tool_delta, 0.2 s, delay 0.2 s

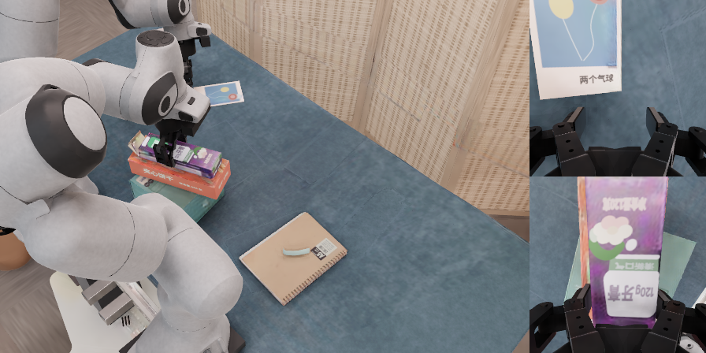R -202 952 834, -1 100 1, -35 0 -94, 56. L -217 1083 1191, 9 91 -41, 19 -42 -89, 62. Camera 1131, 0 78 63, 100 -1 0

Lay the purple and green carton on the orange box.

R502500501500501499460 L500500500500500500499
